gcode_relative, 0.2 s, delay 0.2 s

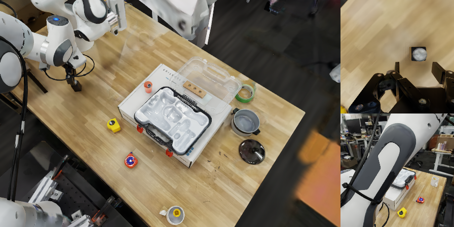R 477 419 118, -16 15 -98, 70 71 0, 62. Camera 269 -351 1001, 36 28 -89, 62 -78 1

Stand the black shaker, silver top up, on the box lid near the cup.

G91 G1 X-1.4 Y2.1 Z-11.9
